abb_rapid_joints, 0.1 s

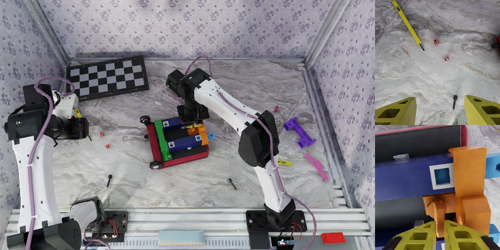R joints 42 125 120 -85 1 33, 314 -23 128, 2 -2 -100, 15 -99 2, 6. L joints 13 62 77 -77 6 11, 226 340 255, 47 1 -88, 2 -100 0, 41. Camera -170 -2 953, 50 0 -86, 0 -100 0
T_ROB_R: MoveAbsJ [42.2,125.2,120.1,-84.6,1.3,33.3], vmax, fine, tool0;
T_ROB_R: g_MoveTo 6.2;
T_ROB_L: MoveAbsJ [12.6,62.0,76.7,-77.0,6.5,11.3], vmax, fine, tool0;
T_ROB_L: g_MoveTo 41.4;

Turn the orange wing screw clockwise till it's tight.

T_ROB_R: MoveAbsJ [42.5,126.3,120.0,-84.9,0.0,35.2], vmax, fine, tool0;
T_ROB_R: g_MoveTo 0.0;
T_ROB_L: g_MoveTo 42.3;
